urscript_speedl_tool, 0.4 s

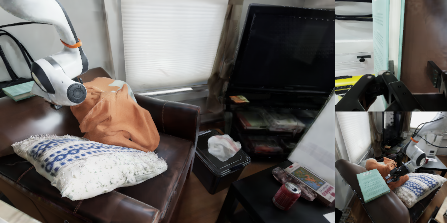R -559 345 700, -77 32 55, 30 95 -13, 51. Camera 861, 2 50 87, 100 -5 0

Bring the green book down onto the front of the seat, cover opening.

speedl(in_tool([0.000, -0.006, 0.021, 0.02, 0.00, 0.01]), a=5)
rq_move(106)
